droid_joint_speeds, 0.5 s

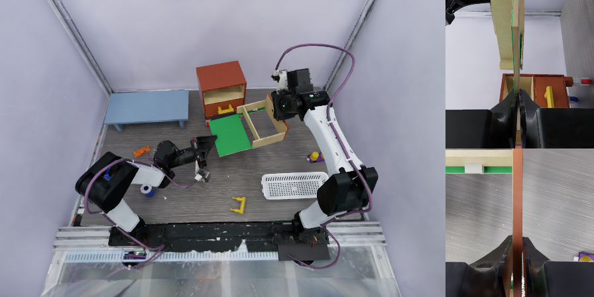R joints 9 89 90 -51 -5 -5, 381 -223 246, 62 21 -75, 30 -95 -1, 8. L joints -32 95 28 70 42 89, 309 10 192, 28 -96 3, 2 -3 -100, 4. Camera -164 -24 929, 51 0 -86, -1 -100 -1

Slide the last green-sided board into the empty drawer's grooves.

[0.02, 0.00, 0.01, -0.02, 0.02, 0.01, 1.00, 0.00, 0.00, 0.00, 0.00, 0.00, 0.01, 1.00]
